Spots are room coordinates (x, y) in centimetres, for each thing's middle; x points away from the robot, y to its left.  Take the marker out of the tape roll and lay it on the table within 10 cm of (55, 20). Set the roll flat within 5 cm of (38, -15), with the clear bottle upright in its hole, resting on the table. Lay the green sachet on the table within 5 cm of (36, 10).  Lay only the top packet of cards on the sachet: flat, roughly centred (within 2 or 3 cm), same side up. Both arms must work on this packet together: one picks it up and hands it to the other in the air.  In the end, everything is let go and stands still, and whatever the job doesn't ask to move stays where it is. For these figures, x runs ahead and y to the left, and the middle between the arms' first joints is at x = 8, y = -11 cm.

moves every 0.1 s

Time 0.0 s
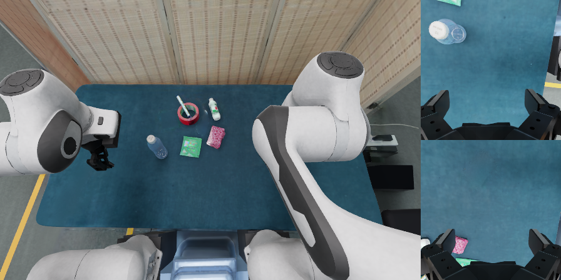C568 R548648309498600500500500400085e552566189 L421651302500600497505497400085e427566186

L503502506500502500460
L506505513500504500460
L515512531500511500460
L523520548500517500465
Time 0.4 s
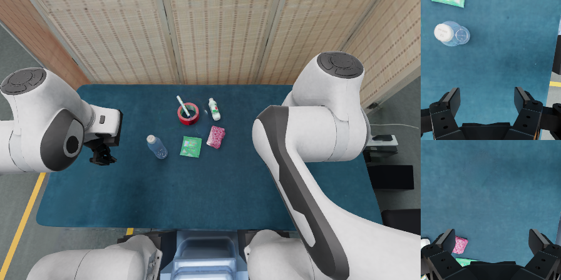C568 R548648309498600500500500400085e552566189 L423652306500600499501499400057e426565190

L533529567499523500474
L539536580497527499484
L542542588496529499494
L543546592496530499500
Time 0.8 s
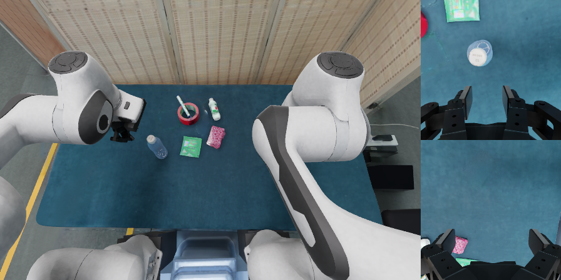C568 R548648309498600500500500400085e552566189 L433659325499600501476501403036e425559211

L542550593496530499500
L542552592497531499500
L541554591497531499500
L540555589497530499500
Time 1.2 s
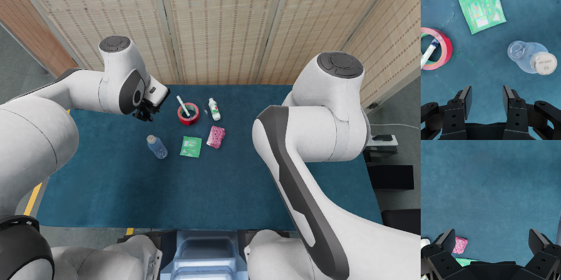C568 R548648309498600500500500400085e552566189 L443670346499600501452500412036e428559238

L540557588498530499500
L539559588498530499500
L536558583499529499500
L532555578499527500500
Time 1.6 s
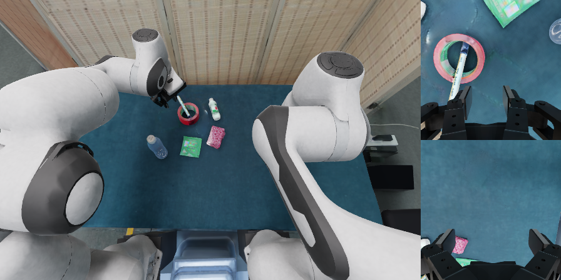C568 R548648309498600500500500400085e552566189 L456686370500600500427500432036e433570265

L524544562500521500500
L518534549500516501500
L510521531500510501500
L505511519500506501500
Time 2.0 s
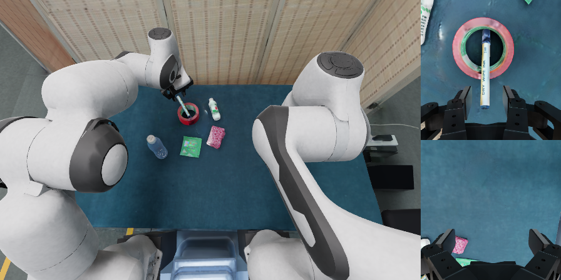C568 R548648309498600500500500400085e552566189 L462696383501600500418501443036e436580278

L503505510499504501500
L501503506499503501500
L501504503498503501500
L501505502498503501500
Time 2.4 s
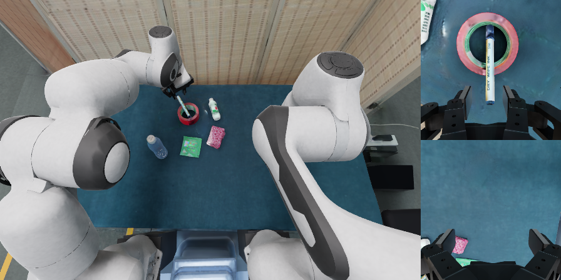C568 R548648309498600500500500400085e552566189 L462695385501600501417501444036e436582279

L501506501498502501500
L501505501
L500503501
hold
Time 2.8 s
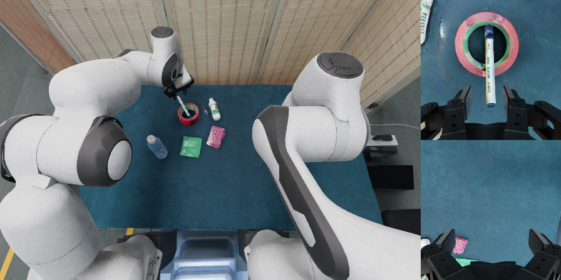C568 R548648309498600500500500400085e552566189 L462697385500600499416500445036e436583281

hold
L500498499
L500498499
L500499498
L500499498
L500499498
L499499498
L499499498
L498506497
L497513496500498500500
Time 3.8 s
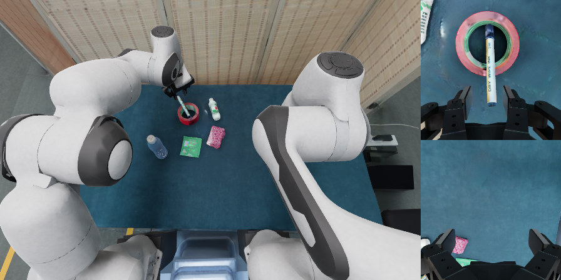C568 R548648309498600500500500400085e552566189 L462697385500600499416500445036e436583281

L497520496
L497525497
L497525499
L498523501502498500500
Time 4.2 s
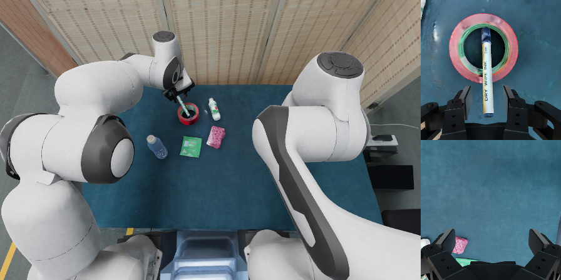C568 R548648309498600500500500400085e552566189 L462702383500600497416498445036e436585282

L498519502503498500500
L498516503503498500500
L498515503503497500500
L497514503503497500500
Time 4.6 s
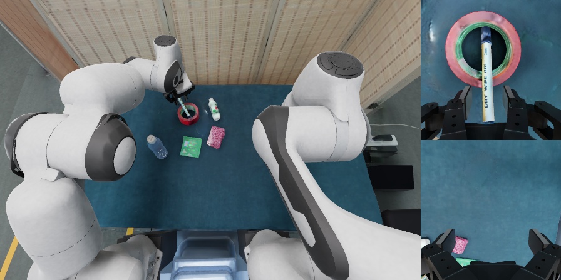C568 R548648309498600500500500400085e552566189 L462706383500600497416498445036e436586284

L497514503503497500500
L498511503503498500500
L498509502503498500500
L498506502503498500500
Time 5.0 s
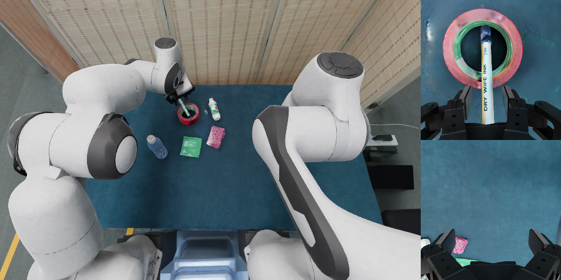C568 R548648309498600500500500400085e552566189 L462708384500600497416499445036e437587284

L498505502503498500500
L498505502503498500500
L498505502503498500500
L498504501502498500500
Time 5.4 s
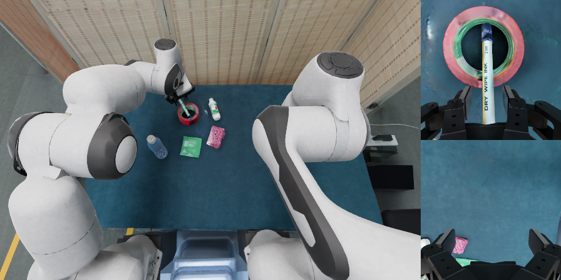C568 R548648309498600500500500400085e552566189 L462708384500600499417500445036e437587284

L498503500
hold
hold
hold
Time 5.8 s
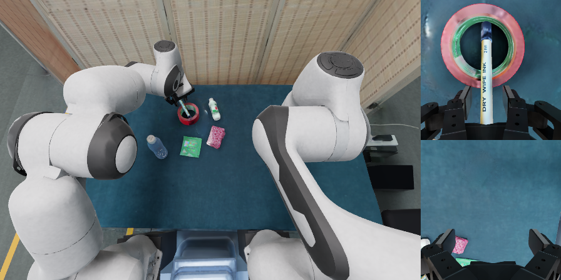C568 R548648309498600500500500400085e552566189 L461709384500600500417500444036e436587284

hold
L501499500500500501464
L501499500500500500464
L501499500500500500467
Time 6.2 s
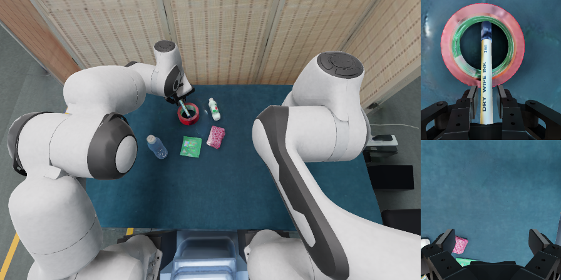C568 R548648309498600500500500400085e552566189 L461709384500600500417500444018e437587284

L501499500500500500477
L501499500500500500487
L501499500500500500488
L501499500500500500488
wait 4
R495503503500500500460 L499493501
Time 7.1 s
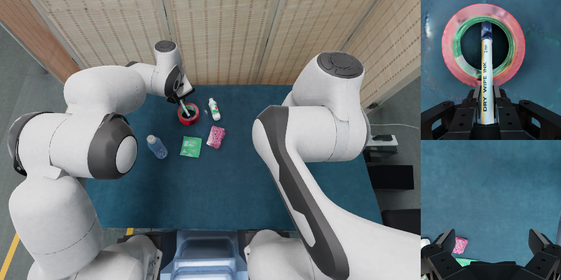C568 R548648309498600500500500400083e552566190 L462709384500600500417500444012e437587284

R490507506500500500460 L498486502
R474516516500500500460 L497467504
R459526525500500500465 L495450506
R442538535499501500475 L487438506497499499490
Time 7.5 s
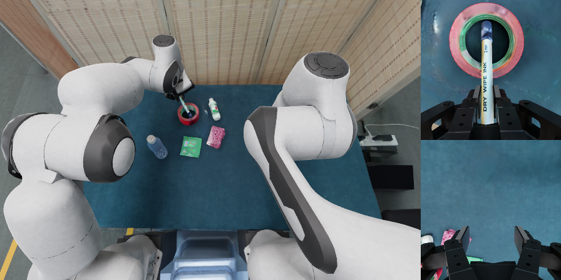C568 R542651312499600502501502400048e551564194 L461702386500600501417501444012e436584282

R432546542498501500485 L481432505496499499490
R427550546497501500495 L456450500492497494490
R425551550497501501500 L435470495488495489490
R424552552497501501500 L419489482485495485490
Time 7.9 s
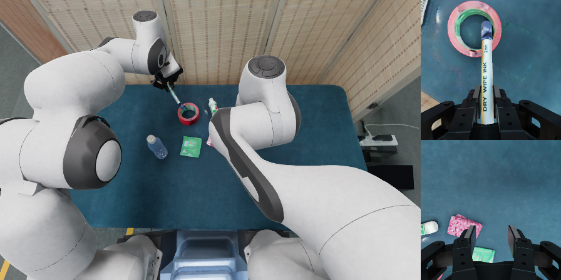C568 R523663324500600503502503400038e548559213 L449686386503600496421499439012e431580278

R423552552497502501500 L412500473484495483490
R423552553497502501500 L418503460485495483490
R424552553497501501500 L428502452486496483490
R425553554 L440508443486496483490
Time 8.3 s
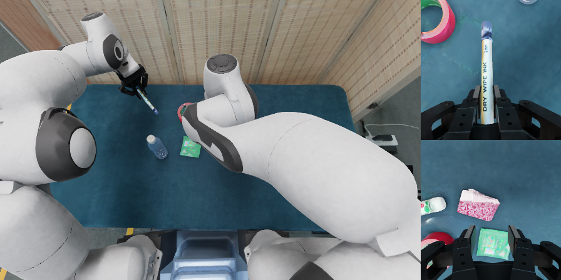C568 R501676337499600501501501400038e543559239 L420688377516597482427499432012e419580278

R425554555 L448515435485496482490
R424554555 L461530431485495482490
R423555555 L471542429486494481490
R428551552 L483551435487495482490
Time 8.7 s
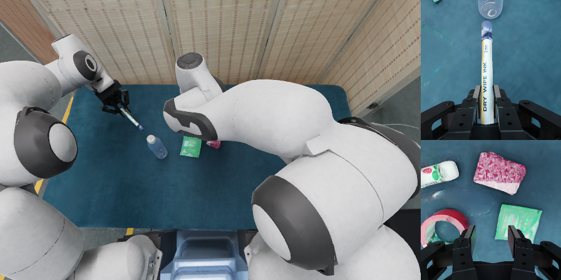C568 R481690350499600500502500400038e537568262 L404697358530590469432497426012e411580277

R434548549 L491556442489495483490
R450538540 L498554460492497486490
R465530532500502498500 L503550476496499489490
R482519522500502497500 L505540491499500492490
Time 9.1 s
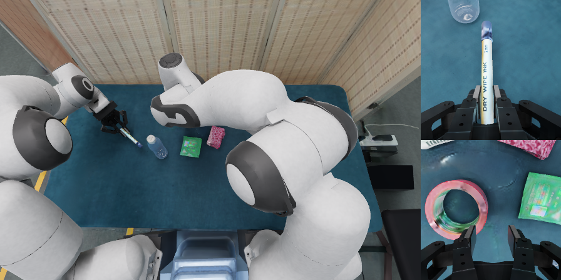C568 R466700360497600500501500400038e530578277 L401712345540583461436495423012e406585280

R492511514500501497500 L506532500502501494490
R498505509 L506523504503501495490
R500503506 L505517506503501495490
R501503504 L505511506503501495490
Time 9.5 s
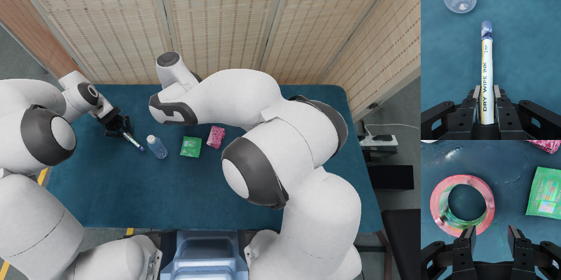C568 R465701362498600500501500400038e529581279 L401719343541582461436495423012e405588282

R501504503 L505506507503501495490
R501505502 L505504507503501495490
R500504501 L505503507503502495490
R500503501 L505503507503502495528
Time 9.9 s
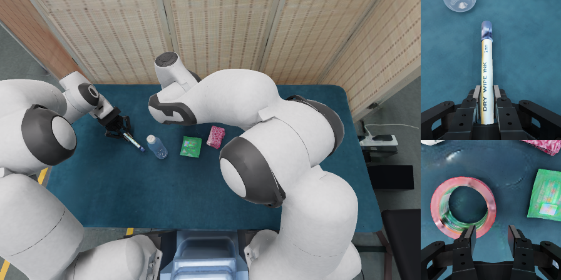C568 R465702363500600500501500400038e528582280 L401720343541582461436495424013e405588283

L505503507503501495528
L504503507503501496527
L502503505502500497518
L500502504501500498509
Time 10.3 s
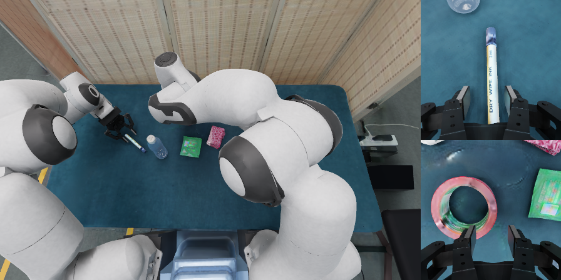C568 R465702363500600500501500400038e528582280 L403721345543582462435499424040e404589283

L499501502
hold
hold
L501498499
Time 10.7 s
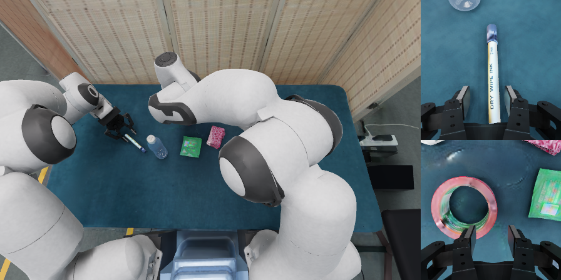C568 R465702363500600500501500400038e528582280 L402721345544581462435500424040e404590283

L501498499
L501498498
L500498498
L500498498
L500498498
L500498498
L500498498
L500498498
L500498498
L500498498
L500499498
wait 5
R507504499 L500493499
R514509499 L500488499
R516518499 L500476499
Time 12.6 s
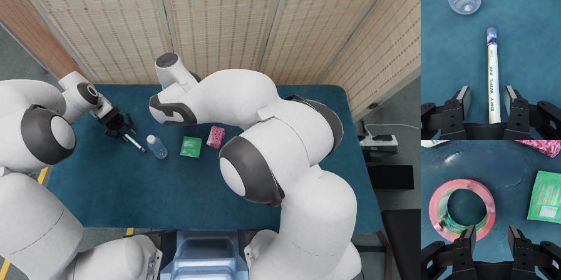C568 R466703363500600499500499400038e528582280 L402720345544581462435500424040e404589283

R515523501 L500469499
R510522503 L500470499
R504524504 L500476498
R499525505 L500484497
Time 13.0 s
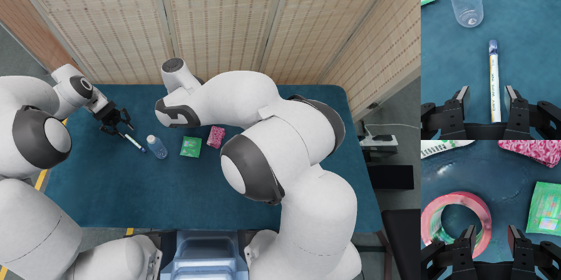C568 R470708361501600499499499400038e528582281 L402710346545581463435501424040e405585280

R497525506 L500490496
R497524507 L500494495
R497522508 L500498495
R497520508 L500500495
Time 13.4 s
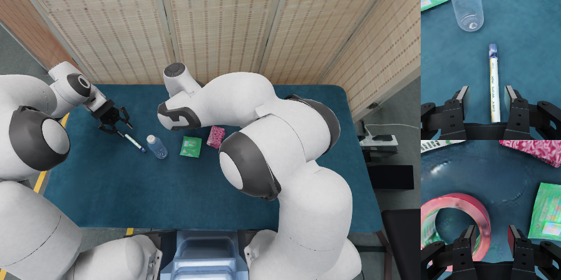C568 R471713361501600498500498400038e528584282 L402708346545581463435501424040e405584279

R496518508 L500501496
R496518508 L500501496
R496517508 L500501496
R495515508 L500501497
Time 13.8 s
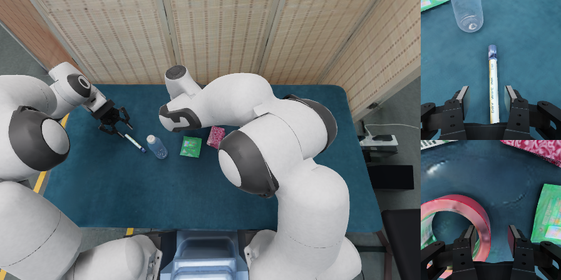C568 R471715361501600498500498400038e528585284 L403708345545581462435501424040e405584279

R495512508 L499500498
R495510508
R495508508
R495508508
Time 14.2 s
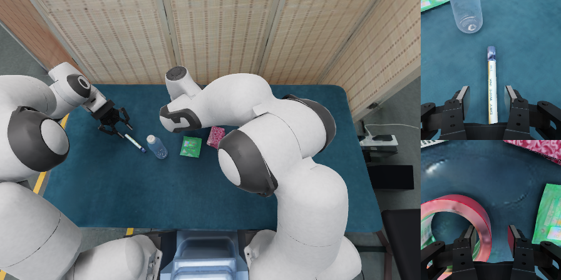C568 R471716361500600499500499400038e527586284 L403708345545581462435500424040e405583278

R496507507
R496506506
R497503505 L500502501
R498501503 L500502501
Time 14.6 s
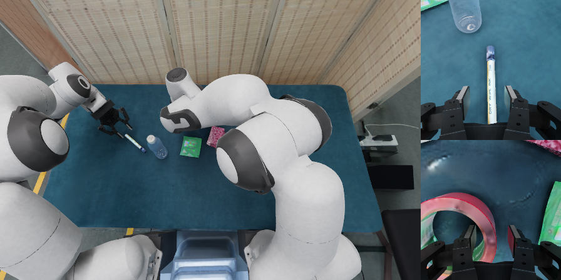C568 R470718363500600500500500400038e527588285 L402708345544581462435500424040e405583278

R499499502 L500502501
L500502501
L500501501
L501501501
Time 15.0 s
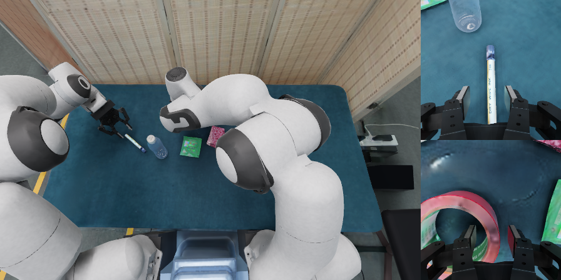C568 R469718363500600500500500400038e527588285 L402708345544581462435500424040e405583278

R501499498
R501499498
R501499498
R501499498
R501499498
R501499498
R501499498
R501500498499500500462
R501500498499500500462
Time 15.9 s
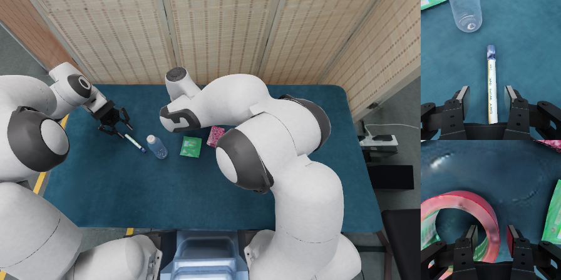C568 R469718363500600500501500400031e527588285 L403708345544581462435500424040e405583278

R501500498499501500464
R501499498499501500474
R501499499500501500484
R501499499500501500485
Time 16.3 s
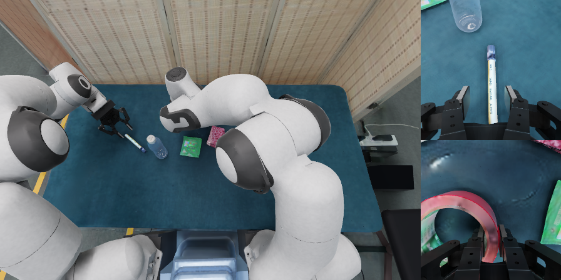C568 R469718363500600500501500400015e527588285 L403708345544581462435500424040e405583278

R501499499500501500485
R501499499500501500485
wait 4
R501492499
R501485499
R505470489
R508457479
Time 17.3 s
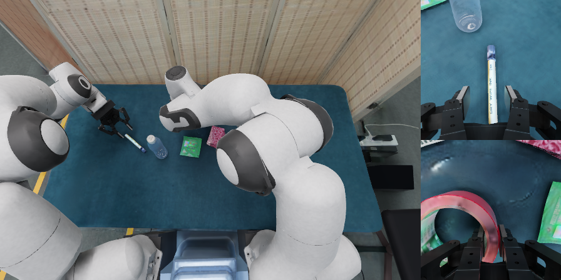C568 R470715362500600500500500400015e527585283 L403708345544581462435500424040e405583278

R517457454
R526462431
R533471413
R537477405
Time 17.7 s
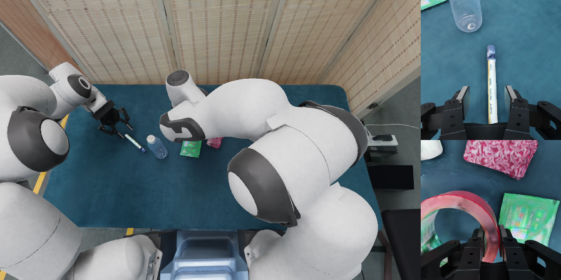C568 R476706345501600498500498400015e531574271 L402708345544581462435500424040e405583278

R539483404
R540486405503499502490
R540492407503499502490
R540496409504498502490
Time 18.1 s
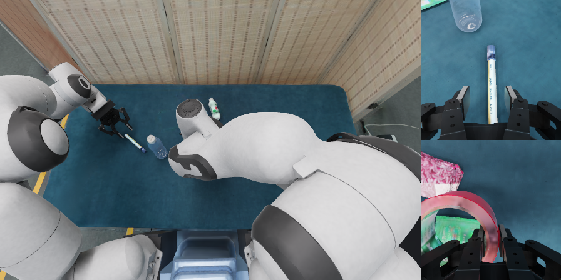C568 R486705316501600496498496400015e536563251 L402708345544581462435500424040e405583278

R539500415504498502490
R537502419505498502490
R527510439505497502490
R518517458505497502490
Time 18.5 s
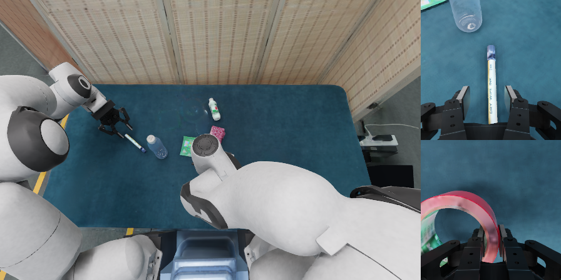C568 R495708294501600495498495400015e540559236 L402708345544581462435500424040e405583278

R508521480505497502490
R500524495504498502490
R493521502503498502490
R490520505502498502490
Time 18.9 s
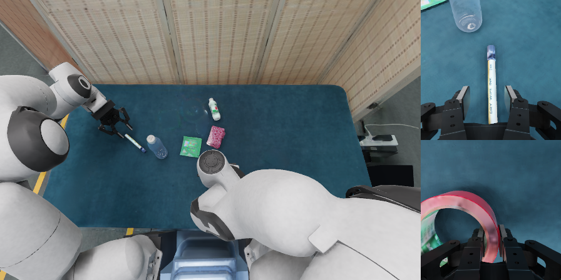C568 R500714287502600499499499400015e539559237 L402708345544581462435500424040e405583278

R489515506501499503490
R488510507501499503490
R488505507501499503490
R488502508501499502490
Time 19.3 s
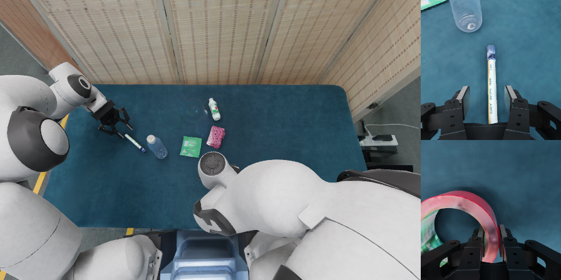C568 R500717287502600499499499400015e538560241 L402708345544581462435500424040e405583278

R488501508501498502523
R488501508501498502523
R489501507501499502523
R493502504500499502515
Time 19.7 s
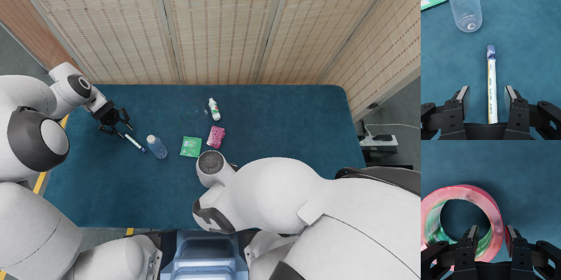C568 R498716289500600500500500400035e537560242 L402708345544581462435500424040e405583278

R497503501499500501506
R499503499
R501502499
hold
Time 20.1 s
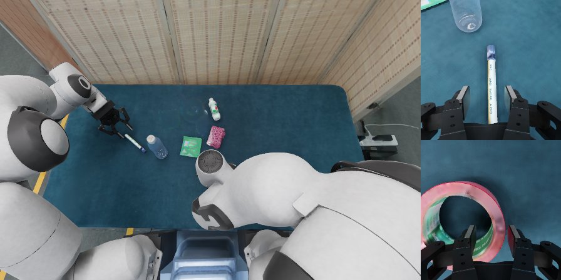C568 R497717289500600499500499400038e537561244 L402708345544581462435500424040e405583278

hold
hold
hold
hold
hold
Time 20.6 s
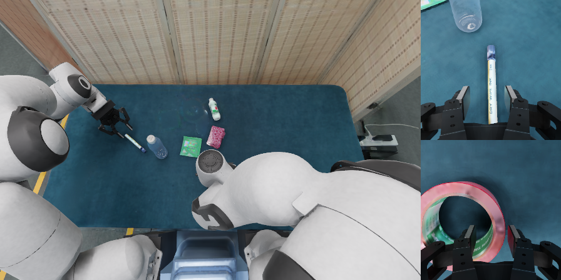C568 R497718289500600499500499400038e537561244 L402708345544581462435500424040e405583278

hold
hold
hold
hold
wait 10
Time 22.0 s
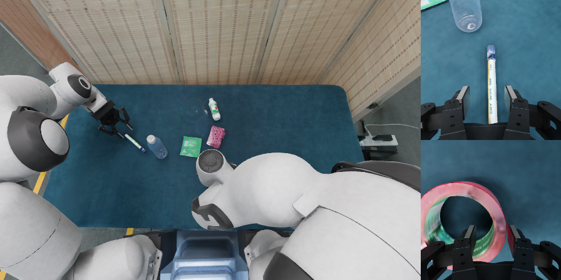C568 R497717289499600499500499400038e537560243 L402708345544581462435500424040e405583278

R501493499
R500486499
R500466499
R499449498
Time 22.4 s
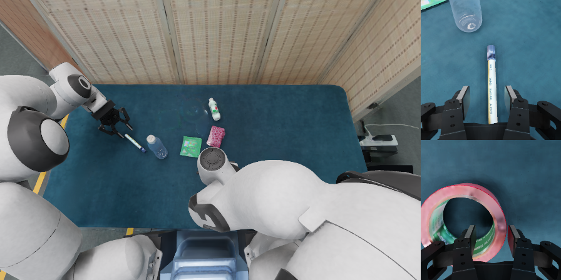C568 R498714289499600498499498400038e538560238 L402708345544581462435500424040e405583278

R488434504501498499524
R477425510502498499524
R462421520502499500521
R452422526501499500512
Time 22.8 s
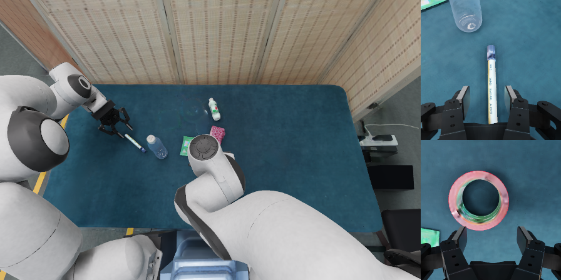C568 R492694293499600501501501400060e544558219 L402708345544581462435500424040e405583278

R444427531
R439433534
R433446540498502498500
R429457546497502497500
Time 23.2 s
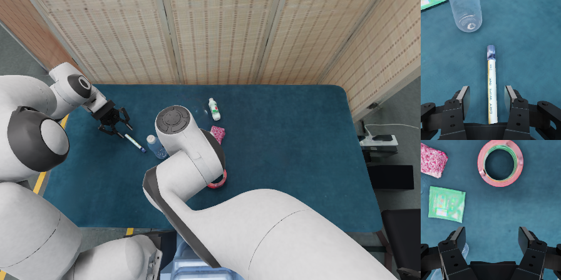C568 R475672302497600503502503400062e544558218 L402708345544581462435500424040e405583278

R423475553496502497500
R419489558496502497500
R422504558495503497500
R426513556495503497500
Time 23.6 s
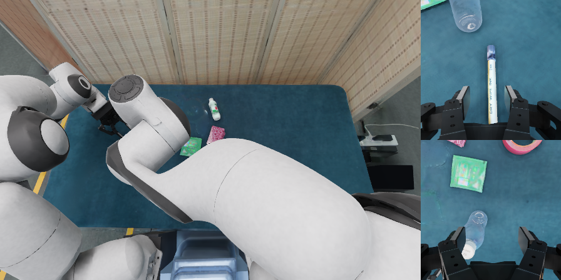C568 R454664315497600504503504400062e537559236 L402708345544581462435500424040e405583278

R442516546495503497500
R456515536496503497500
R472512524497503497500
R484508515499503497500
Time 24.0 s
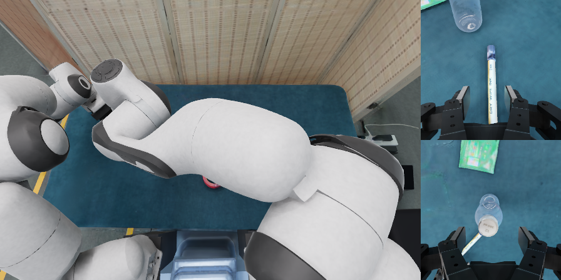C568 R442667324497600500502500400062e531564252 L402708345544581462435500424040e405583278

R492505510499502497500
R496503507500502497500
R498503507500502497500
R498504506500502497500
